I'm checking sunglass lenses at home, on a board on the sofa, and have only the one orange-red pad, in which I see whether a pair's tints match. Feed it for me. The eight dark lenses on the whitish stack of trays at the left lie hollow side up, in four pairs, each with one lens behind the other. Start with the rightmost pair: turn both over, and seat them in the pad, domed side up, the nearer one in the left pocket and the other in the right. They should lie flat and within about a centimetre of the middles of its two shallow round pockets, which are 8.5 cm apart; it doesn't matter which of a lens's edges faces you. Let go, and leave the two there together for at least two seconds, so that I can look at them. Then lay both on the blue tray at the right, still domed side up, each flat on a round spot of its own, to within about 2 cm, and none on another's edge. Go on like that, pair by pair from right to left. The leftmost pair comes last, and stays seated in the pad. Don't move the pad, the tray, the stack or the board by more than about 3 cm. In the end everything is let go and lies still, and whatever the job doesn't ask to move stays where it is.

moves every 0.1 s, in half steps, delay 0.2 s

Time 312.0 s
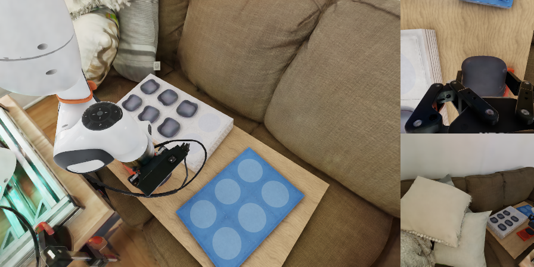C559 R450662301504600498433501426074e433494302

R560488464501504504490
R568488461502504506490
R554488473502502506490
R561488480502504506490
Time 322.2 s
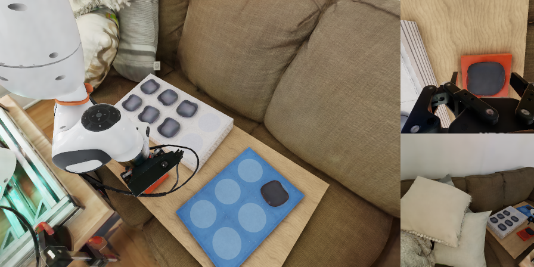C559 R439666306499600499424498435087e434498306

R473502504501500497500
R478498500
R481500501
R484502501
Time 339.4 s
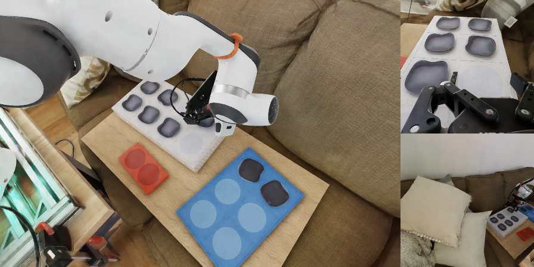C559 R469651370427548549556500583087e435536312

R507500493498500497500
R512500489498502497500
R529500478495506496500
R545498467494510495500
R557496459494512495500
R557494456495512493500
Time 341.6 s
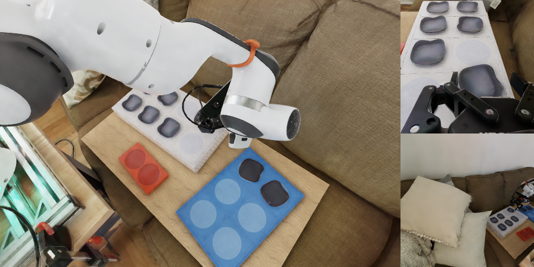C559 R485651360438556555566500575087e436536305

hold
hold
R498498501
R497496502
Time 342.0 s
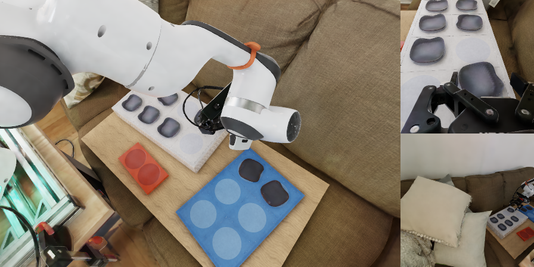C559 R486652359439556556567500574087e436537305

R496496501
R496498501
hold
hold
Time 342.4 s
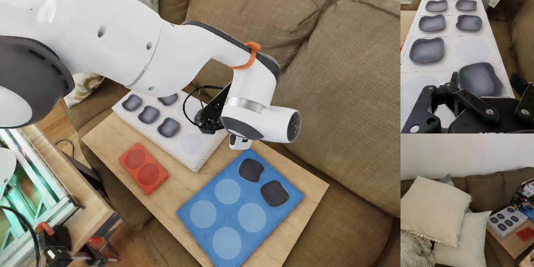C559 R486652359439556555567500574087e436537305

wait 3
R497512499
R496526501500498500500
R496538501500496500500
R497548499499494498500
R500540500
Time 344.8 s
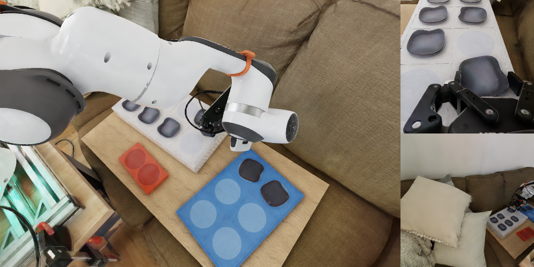C559 R485658359437557553564501576078e434547305

R493452497508496494490
R487436492517490489490
R482424488523484484490
R473420485530478477490
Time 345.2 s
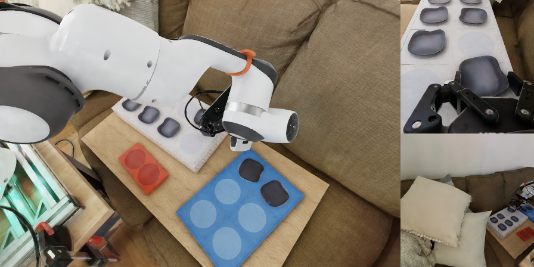C559 R485656359437557553563498578078e435543305

R465420480535474473490
R454428478537472472490
R447432476538470471490
R440442473540470470490
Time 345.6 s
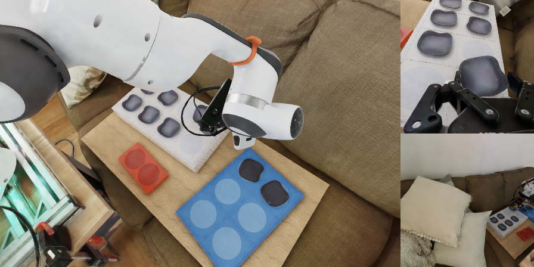C559 R484646356436556553549477584078e437530305

R438450472540470470490
R436456471539472468490
R435460469539472468490
R432462469539472468490
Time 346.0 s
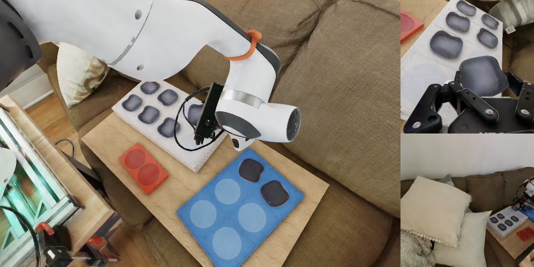C559 R478642352435555553532456584078e438519302

R432462469541470467490
R432462469541470467490
R432462469540470466490
R434462468540470466490
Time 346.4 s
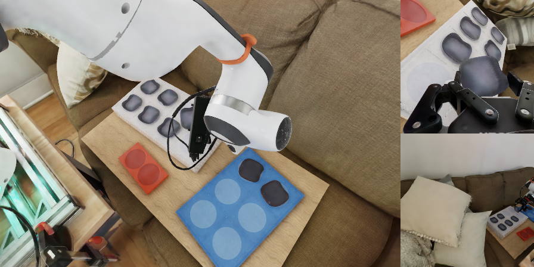C559 R472640348435554554514439578078e438513300

R434460468538470467490
R434462468538470467490
R434464470538472467490
R432466469538472464490
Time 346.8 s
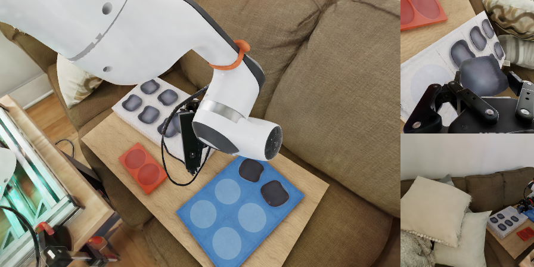C559 R465638342434553554491423564078e438506295

R429470466538470464490
R426472463538470464490
R424476463538470464490
R424478463538470464490
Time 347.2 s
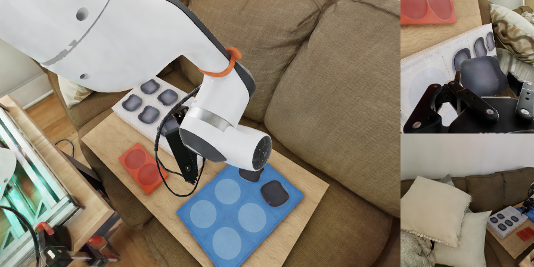C559 R458637337434552554471416546078e437502290

R425478464538470464490
R425478464538470464490
R427478465538472464490
R427476465538470464490
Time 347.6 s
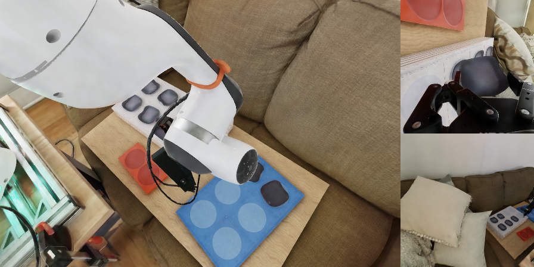C559 R451638331434552555453415524078e436499285

R425476464540470463490
R425478464539470461490
R426480466539470461490
R430484468537470462490
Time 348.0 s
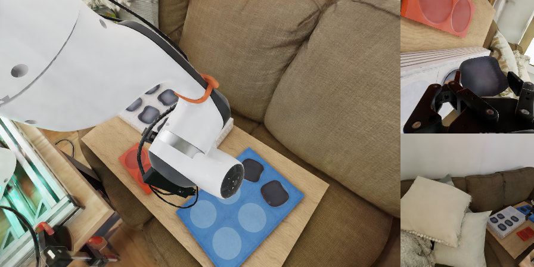C559 R444638326434551555440420503078e435497280

R434486470538470464490
R439492474538470464490
R442496479537470462490
R445502480539470461490
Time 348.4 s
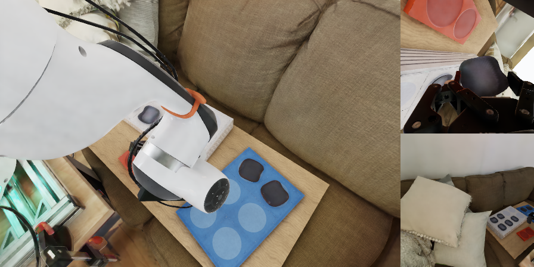C559 R437640320434551556429433477078e434496274

R444508482540470463490
R447514486540470463490
R450520488540472463490
R457528493541472465490
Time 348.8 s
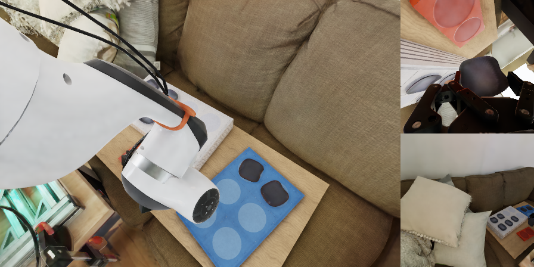C559 R433642316435552555425449459078e433497269

R463534499541472465490
R471538503540474466490
R480536509536476468490
R488532511532480473490
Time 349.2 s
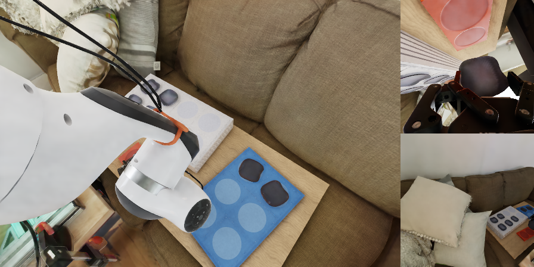C559 R429648314435551556426472439078e433502264

R491520511522486480490e487532446
R492516510519488482490e483530439
R493512512519490482490
R494512509519492485490
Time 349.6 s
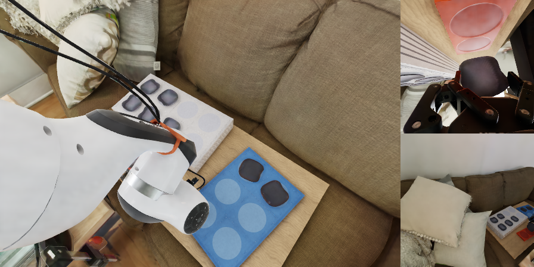C559 R428653314435552555429485431078e432507259

R492510510517492486490
R492510513517490486490e481528450
R491508516517490486490e477530445
R492504517515494487490
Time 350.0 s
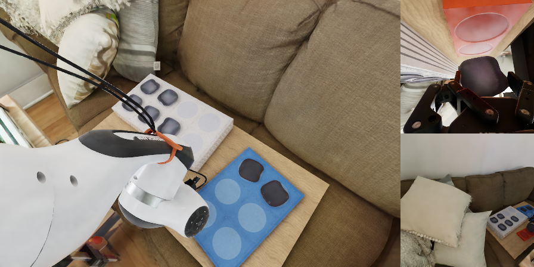C559 R428656313435552555432492427078e430512253

R494500516512500492490
R493496515508500494490
R492492517505498494490e486504476
R492490517505498494490e489498481
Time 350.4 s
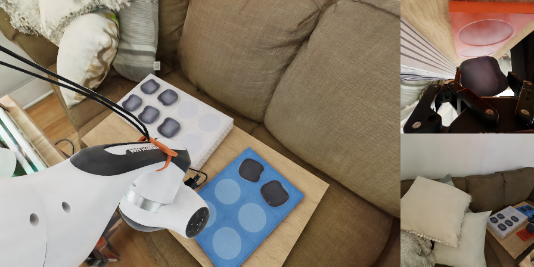C559 R428658313436551557432496427078e428515248

R492488517505498494490
R490488514
R486490507
R488492503
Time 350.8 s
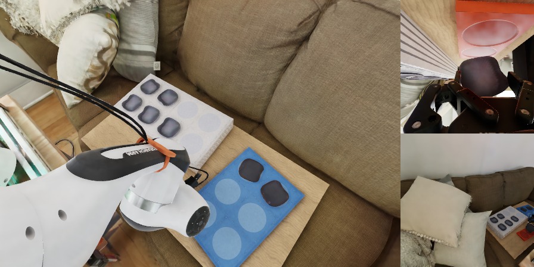C559 R429657315436551558432498427078e428516247

R492494498
R497494495
R500494493
R501494494
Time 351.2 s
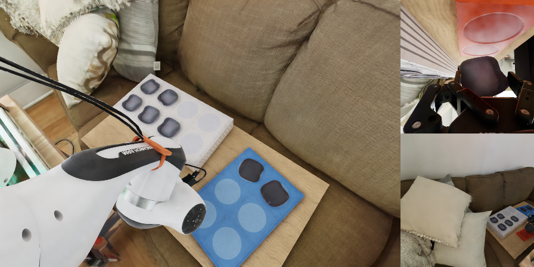C559 R427657316436551558432499427078e427516246

R501496494
R501498497
hold
hold
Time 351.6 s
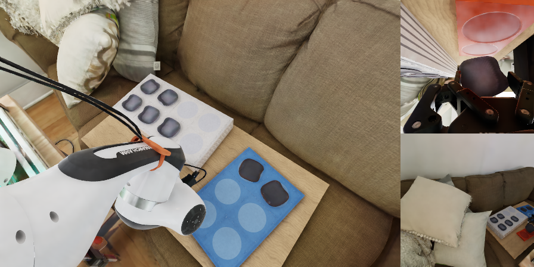C559 R428656315437551558433500426078e427515246

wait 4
R500506500
R500512500
R500524500
R500534500e493544483
R502544499e490558478
R506552501
R512552507499506503490
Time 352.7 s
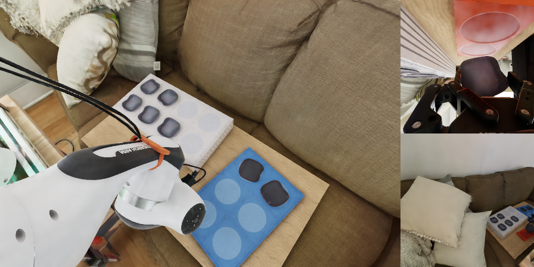C559 R426658314435552555435500424078e427517246

R517552508499508503490
R523548501496508498490e486558480
R525548495494506495490e485548479
R526544489493506493490
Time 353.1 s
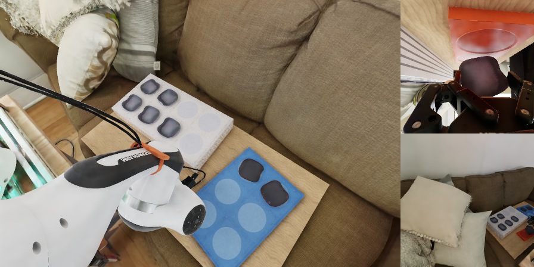C559 R427663314435553555435500424078e426521244

R532552483489508488490
R537560480485508486490
R537564477483508482490
R534562479483506482490
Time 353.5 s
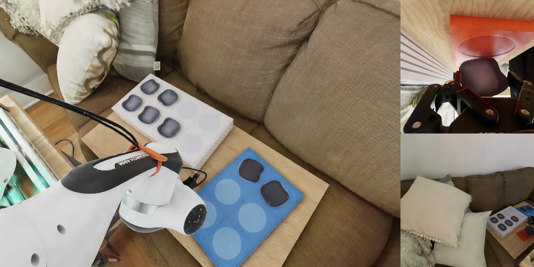C559 R428664312437555554435500424078e425522243

R529560482483506482490
R524556486483506482490e497522495
R519552489483506485490e498518497
R514546493484506487490
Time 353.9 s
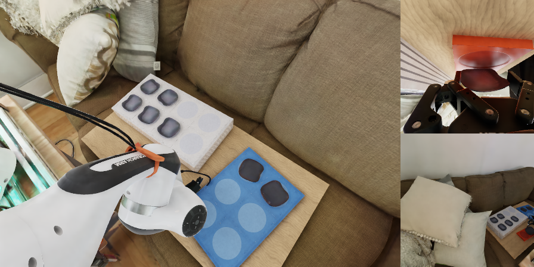C559 R432669310442563551434500425078e425522243

R513542494487506487490
R512540492487506487490
R508534494489506491490
R507528495491506494490
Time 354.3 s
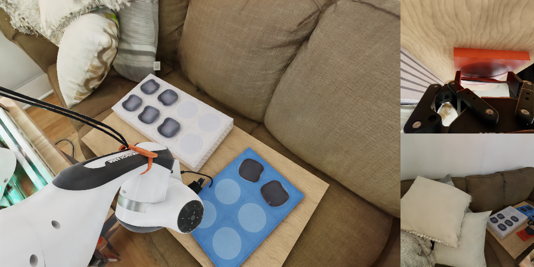C559 R433671309445568548434500425078e425522243

R508526497492504496490
R508526497492504496490
R508526497492504496490
R508526497492504496490
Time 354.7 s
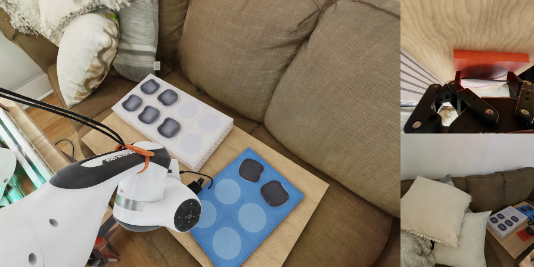C559 R433672309446569548434501425078e425521243

R508526497492504496490
R508526497493504497490
R503514498493504497514
R500504500493504497510
R500496500493504497510
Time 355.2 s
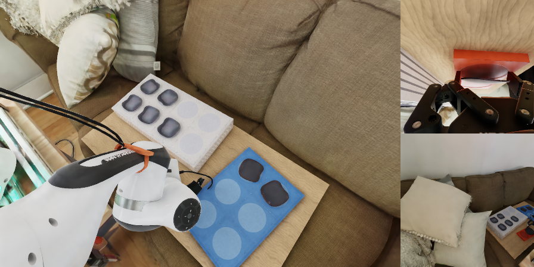C559 R433672309446569548434501425078e425521243

R499488498493504497505
R498476497491506501500
R498468494491508504500
R499448496488514511500
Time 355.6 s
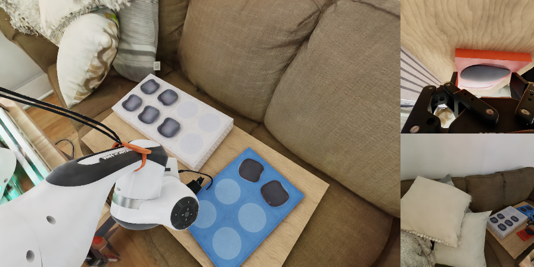C559 R433671309448571548433501425087e425519243

R501430497486520515500
R500410500480528521500
R498394501478534527500
R497390502475538531500
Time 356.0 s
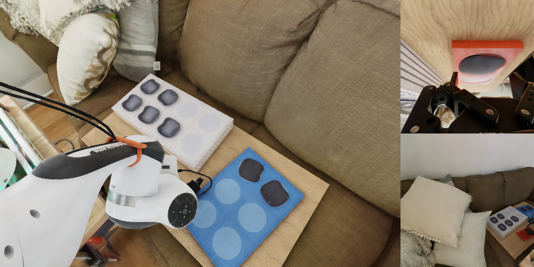C559 R433663309448572546428491432087e425511243

R495392503472540534500
R495406506470540535500
R497420509472540536500
R499436516472538536500
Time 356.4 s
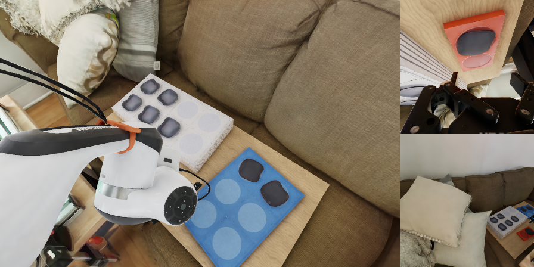C559 R433650309446570547419472448087e424500246

R505446521470538535500
R507454524469538536500
R508456526469538536500
R509460528469538536500
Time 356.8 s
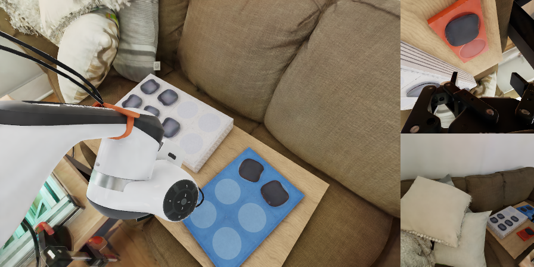C559 R434643311444568547417456466087e423494249

R513462525469538536500
R514470527467538537500
R515476526467538537500
R521482527466538535500
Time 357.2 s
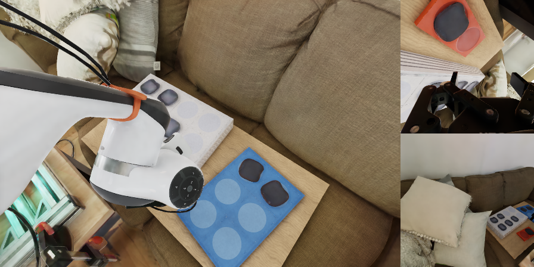C559 R434638316442566548421439488087e425491254

R524486527466536535500
R526488531464536536500
R529490531466538538500
R530490533466538538500
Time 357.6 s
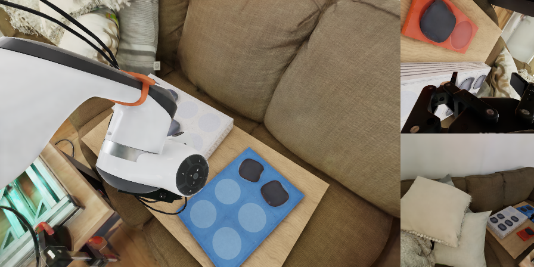C559 R436636322440564548434427515087e427489261

R530490533467538537500
R529490531467538537500
R527490532467538537500
R527494532467538537500e518508551
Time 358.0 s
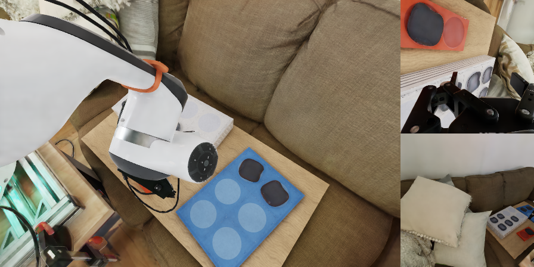C559 R439635327438562548451421537087e429489267

R528496534467536537500
R528500534466536538500
R528504534463536538500
R528508534464536536500
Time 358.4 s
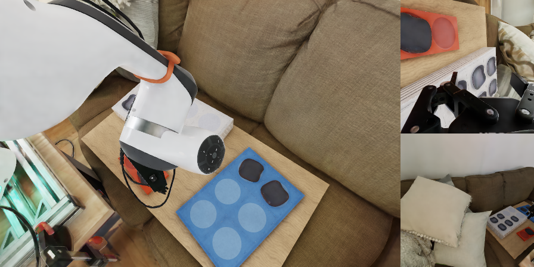C559 R441634332436560549471423557087e431490273

R527514535466534538500
R527518535466536538500
R527522535467536540500
R525524536465536541500
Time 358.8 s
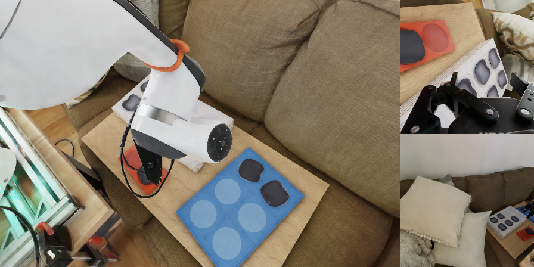C559 R443634336435559548489430571087e433491279

R526526538465536541500
R526526538465536541500
R526526538466536538500
R526528538466536538500
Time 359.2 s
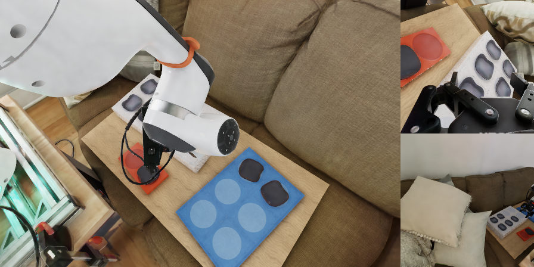C559 R446636341433556548515446583087e435495284

R525528536466536538500
R523534533464536539500
R521538531464534539500
R521546527466532538500
